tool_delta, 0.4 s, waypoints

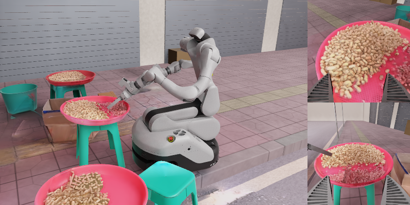R -108 609 2084, -87 35 -35, -37 -1 93, 119. L -293 668 1794, -75 64 19, 24 0 97, 119. Camera 1231, 0 34 94, 100 0 0

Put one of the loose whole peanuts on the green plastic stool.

L505493527504500496453
